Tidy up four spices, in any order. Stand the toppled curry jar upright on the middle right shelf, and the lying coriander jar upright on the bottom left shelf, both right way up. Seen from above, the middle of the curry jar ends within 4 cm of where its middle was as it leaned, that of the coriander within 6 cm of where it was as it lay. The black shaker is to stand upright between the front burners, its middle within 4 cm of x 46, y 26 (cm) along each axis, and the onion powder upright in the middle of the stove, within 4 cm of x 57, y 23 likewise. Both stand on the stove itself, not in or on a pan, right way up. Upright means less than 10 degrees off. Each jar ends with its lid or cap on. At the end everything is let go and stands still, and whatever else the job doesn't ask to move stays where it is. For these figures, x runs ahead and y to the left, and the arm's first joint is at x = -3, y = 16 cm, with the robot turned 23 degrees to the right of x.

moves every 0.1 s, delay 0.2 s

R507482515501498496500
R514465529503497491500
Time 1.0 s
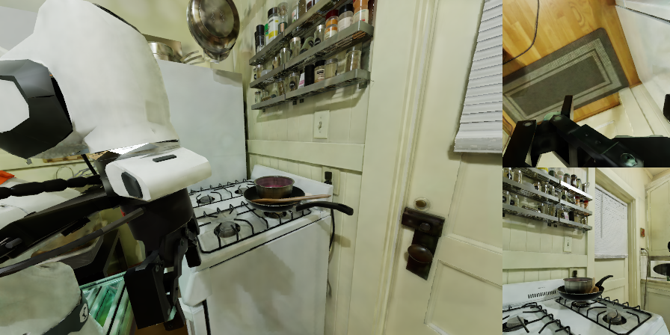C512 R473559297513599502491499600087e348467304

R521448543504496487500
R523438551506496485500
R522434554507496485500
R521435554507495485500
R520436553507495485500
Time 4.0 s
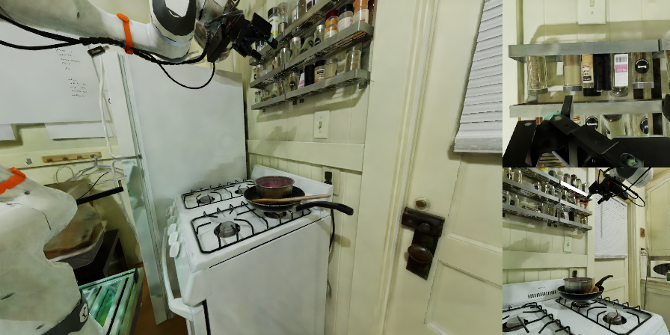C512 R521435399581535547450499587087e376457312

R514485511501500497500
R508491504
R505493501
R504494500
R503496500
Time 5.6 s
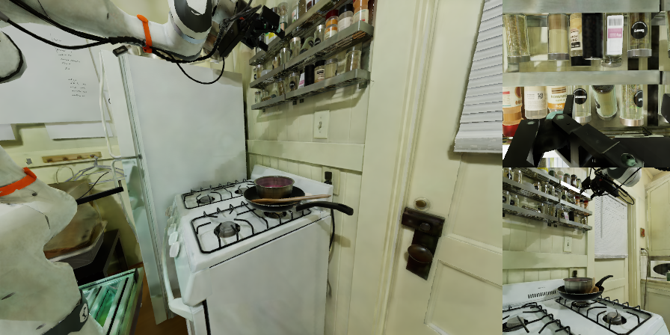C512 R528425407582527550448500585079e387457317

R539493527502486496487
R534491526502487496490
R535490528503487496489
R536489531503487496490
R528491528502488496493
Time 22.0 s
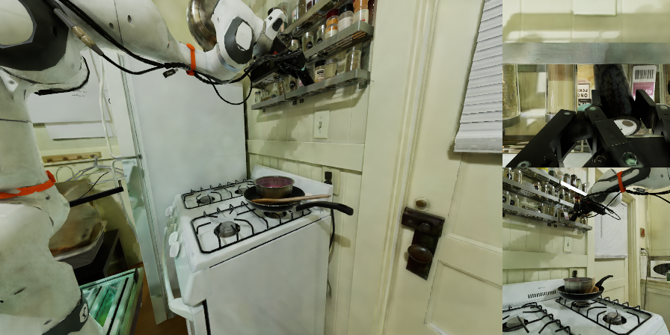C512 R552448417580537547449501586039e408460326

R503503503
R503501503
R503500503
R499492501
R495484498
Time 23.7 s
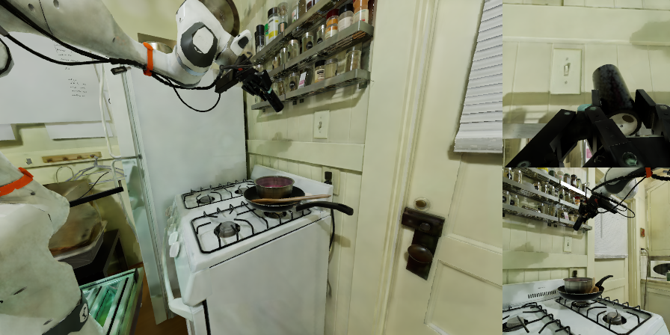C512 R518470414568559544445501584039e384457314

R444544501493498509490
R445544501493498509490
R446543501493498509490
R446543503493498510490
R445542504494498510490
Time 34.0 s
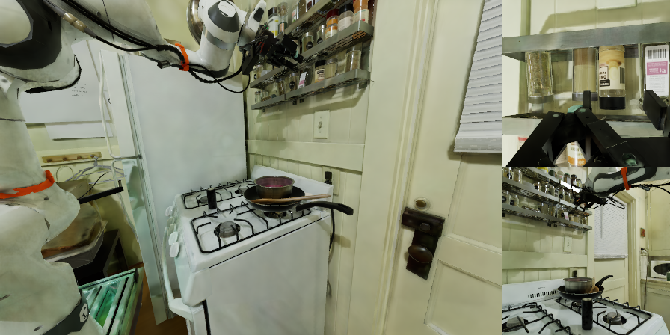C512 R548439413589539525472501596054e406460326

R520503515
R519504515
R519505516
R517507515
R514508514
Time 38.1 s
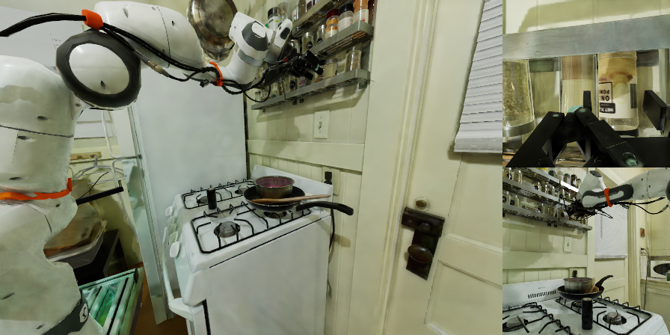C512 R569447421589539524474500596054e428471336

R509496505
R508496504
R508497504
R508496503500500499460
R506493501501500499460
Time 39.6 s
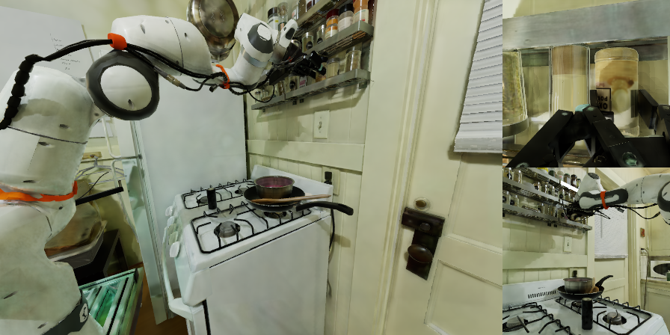C512 R573446423589538524473500596042e433476340

R483508496
R477510493
R472510488
R468510484
R468510482
R469511482
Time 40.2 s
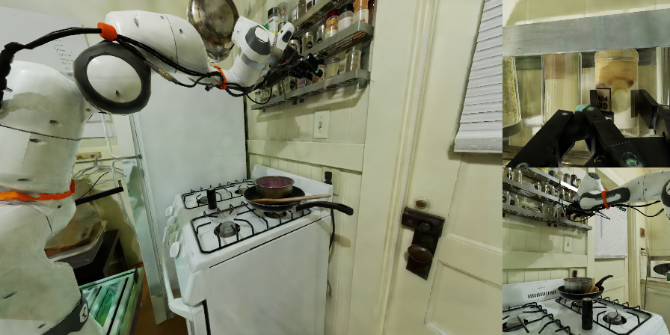C512 R570447424589537526472500596042e430473338

R470511482
R472511483
R473510484
R474509484
R478509485
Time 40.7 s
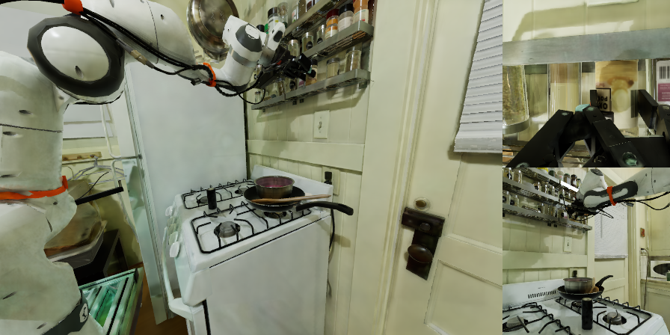C512 R562448422589537526472501596042e422467334

R478510485
R477510485
R478510485
R478509485
R478508485
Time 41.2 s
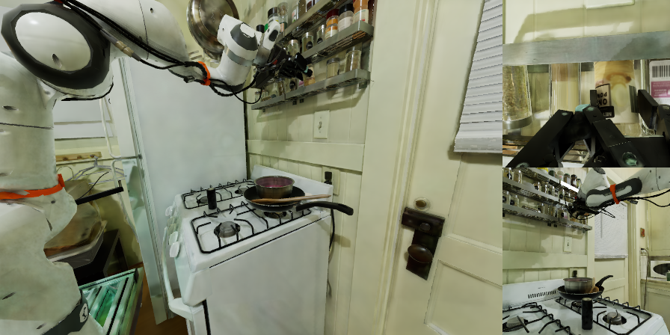C512 R559448421589536526472500596042e418465332

R478507485
R480507486
R482507486
R484507487
R486508488
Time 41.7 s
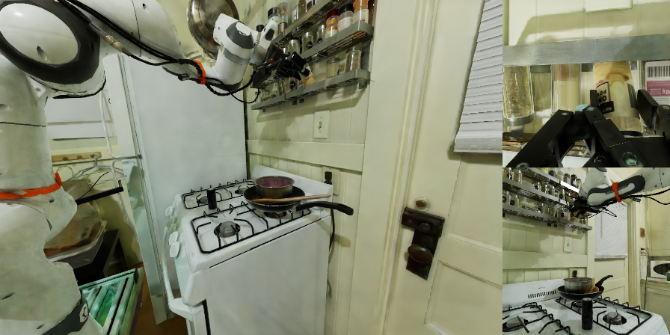C512 R556447420589537526472501596042e415463330

R488509489
R489509489
R490510490
R492512493
R495515498
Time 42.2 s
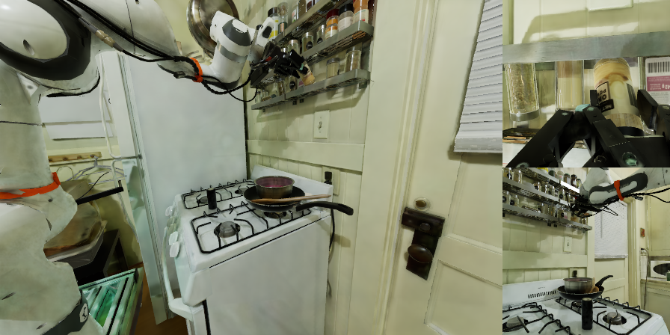C512 R554446418590536525473500596042e412462329

R499515502
R502514504
R504512505
R505512506
R502504504
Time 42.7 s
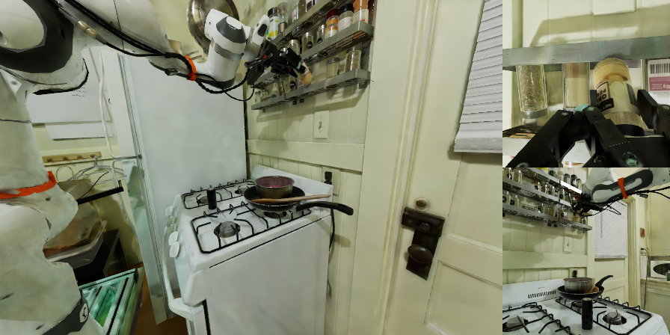C512 R551446416590536524474500596042e408460327

R498496501
R486492494
R475487487
R460497487499498505490
R450508489497496507490
R447529498494494511490
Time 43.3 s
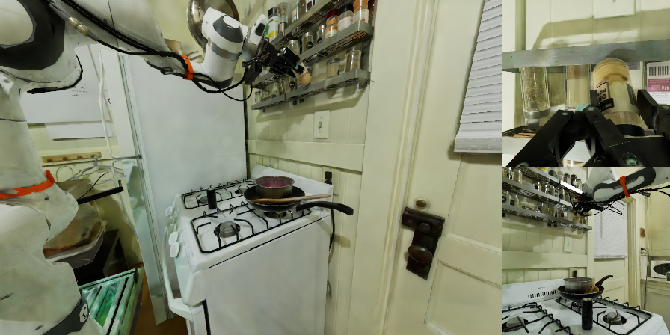C512 R547446414590537524474500596042e405460326

R448546506492493514490
R450557513491492516490
R452560518491491516490
R454559520492491516490
R455557521492491516490
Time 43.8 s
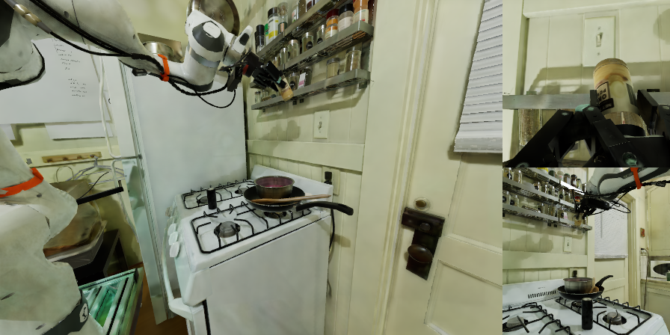C512 R530462414582551526468502595042e392457321

R455555522492490516490
R454553523492490516490
R454551524493490516490
R454550525493489516490
R455550525493489516490
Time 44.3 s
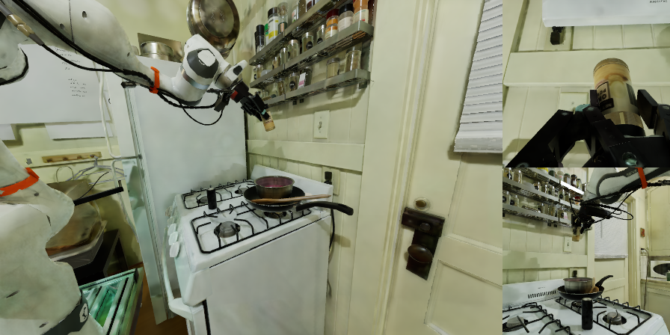C512 R514489420567570525460505592042e387457320

R455550526493489516490
R456550528494489516490
R457550530494489516490
R458551533494489516490
R459552534494489517490
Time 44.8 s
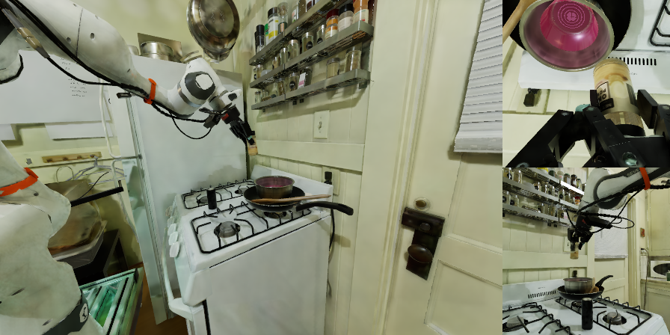C512 R497514425549584522451506587042e387457320

R462551535495489516490
R464551535496489516490
R471550533497490514490
R475549531498491512490
R485547528500493508490
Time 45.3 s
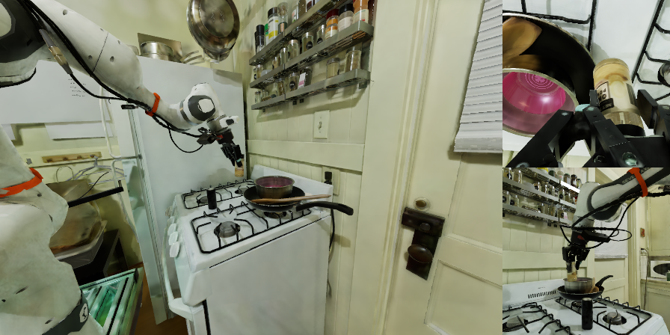C512 R482539430531594517443504582042e391457324

R492546527502494505490
R498538526504495503490
R501530525504496501490
R504513525504497500490
R505500524503497499490
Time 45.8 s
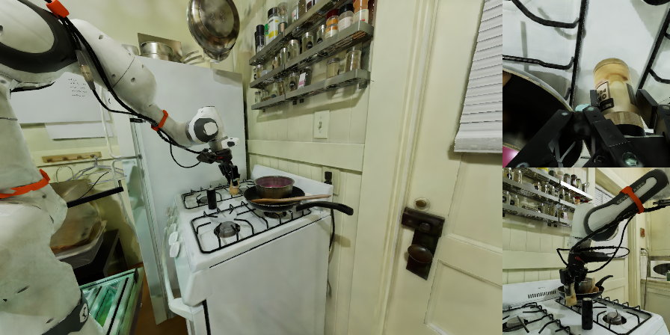C512 R476561431521597514440502580042e398459329

R506491524503498499490
R507487524503498498490
R507487524503498498490
R507487524503498498490
R506488522503498499490
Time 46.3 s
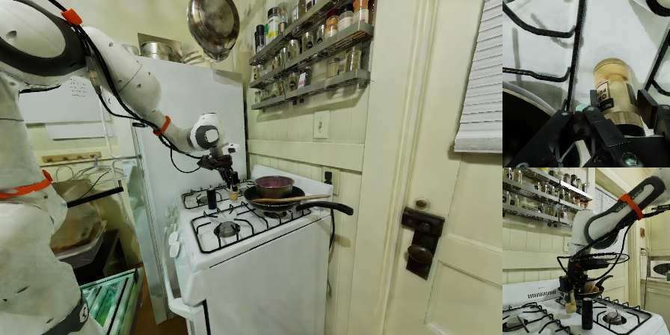C512 R475566432520597514439501579042e400459331

R507490518503499499490
R507493512
R506497507
R503499502
hold
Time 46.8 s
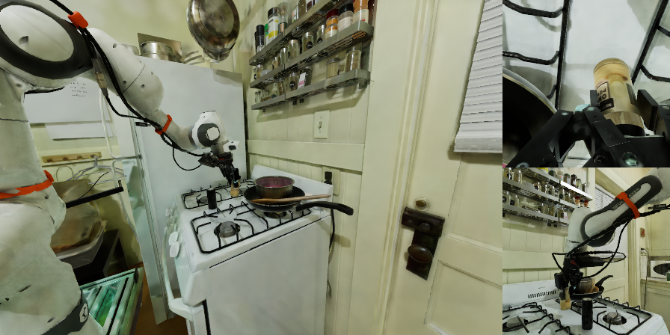C512 R476563437522596517438500578042e401460332

hold
R498499498
R499499498
R499499498
R499499498
R499499498
R499499498
R499499498
R499499498
R499499498
R499499498
R499499498
R499499498
R499500498
R499501498
R499501498
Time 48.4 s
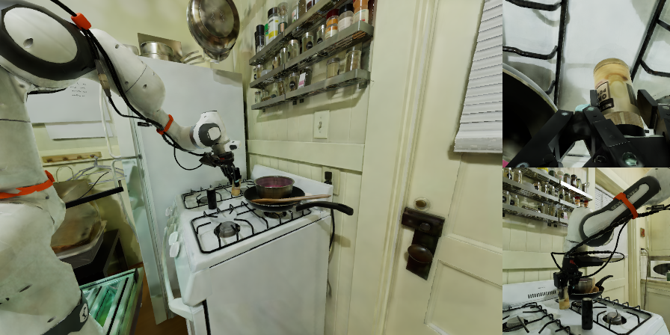C512 R477562438522596518438500578042e402460332

hold
hold
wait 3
R501505500504499496490
R501510500507499491490
R500516497510500487490
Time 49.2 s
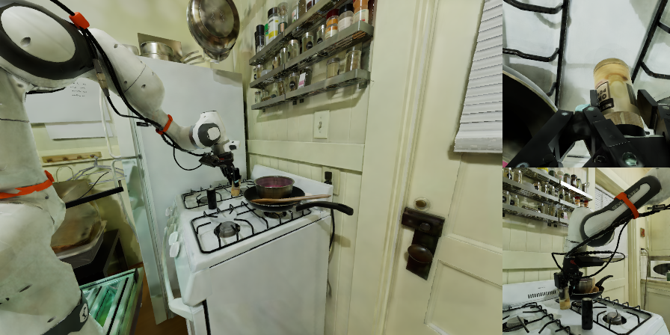C512 R477562438522596518438500578042e401460332

R498518495511501487490
R496513494508501490490
R497510494506501494490
R500506496504502496490
R502505497503502497490
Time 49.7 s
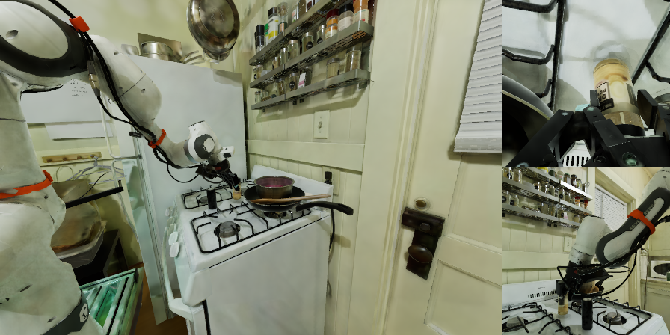C512 R477568438535589529436501577042e400460331

R503506498502502498490
R503507499
R504507500
R504507500
R504507500
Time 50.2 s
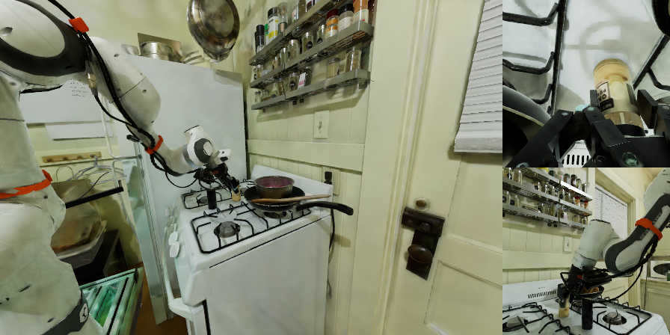C512 R476570437539587531436501577042e400459330

R504507500
R504507500
R504507500500501501523
R504507500500501501523
R503507500500501501523
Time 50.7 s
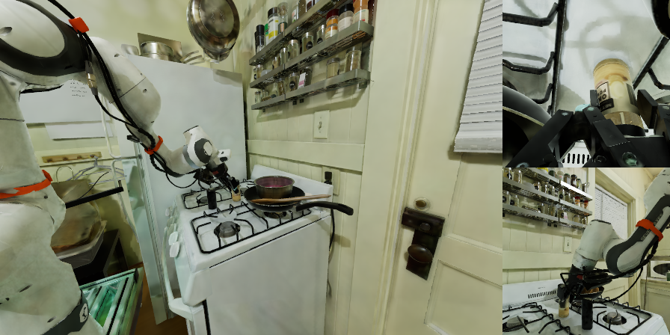C512 R476570437539586531437501577042e401459330

R502505501500501501516
R501500503501500500508
R501496504
R501495504
R501495502
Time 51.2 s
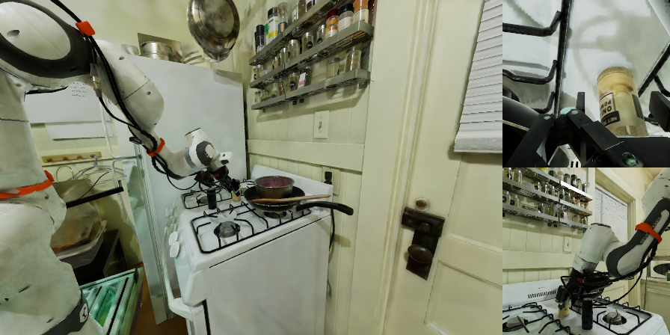C512 R477573436538587531437500578065e402460331

R501496502
R500497501
hold
hold
hold
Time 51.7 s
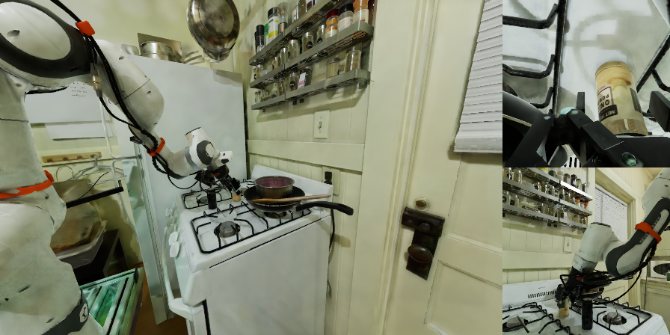C512 R477572437539587532437500578065e402460331

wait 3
R493487494
R488474489
R485458486
R482449481
R483440482
R486435485
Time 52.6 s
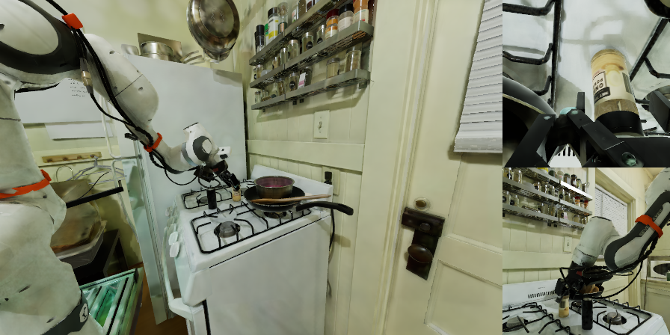C512 R477567438539586533437499578065e399459329

R492433492500500499500
R499431501502499498500
R505432510504499496500
R509433516504499495500
R512435520505499495494
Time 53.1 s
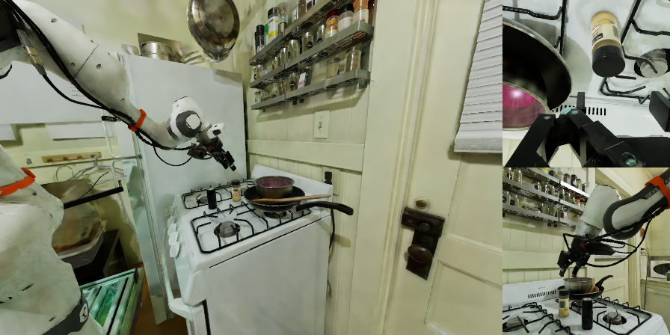C512 R475539436544583533438501579065e385457319

R513435522505499494494
R514435523505499494494
R516434524505500493500
R517434524504500492500
R519435525505501492500
